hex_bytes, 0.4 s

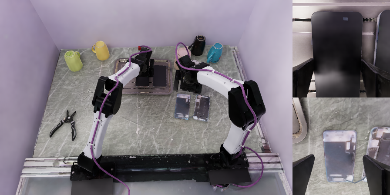R 193 885 560, 7 91 41, 98 0 -18, 84. L -36 940 709, 2 80 61, 100 0 -4, 78. Camera 965, -1 86 51, 100 2 0

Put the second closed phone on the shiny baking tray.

81E8977BC85589F81C0027E77FF80480F7F080E000
